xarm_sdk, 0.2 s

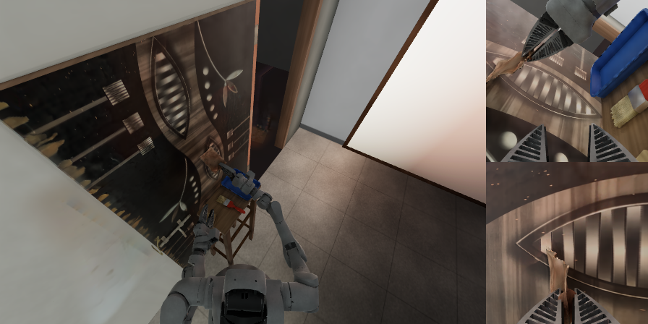R 648 166 -22, 52 81 28, 15 24 -96, 10. L 400 212 -109, 98 -2 -19, -17 -52 -84, 46. Camera -61 13 906, 62 2 -78, 4 -100 1
right.set_servo_cartesian([648.0, 165.9, -21.6, -73.6, 0.0, -32.7])
right.set_gripper_position(69)
left.set_servo_cartesian([399.7, 212.4, -108.7, -102.5, -31.2, -84.5])
left.set_gripper_position(324)

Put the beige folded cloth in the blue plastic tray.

right.set_servo_cartesian([639.5, 143.3, -0.1, -79.6, -0.4, -32.6])
right.set_gripper_position(28)
left.set_servo_cartesian([429.9, 195.9, -67.9, -96.6, -22.1, -88.9])
left.set_gripper_position(296)
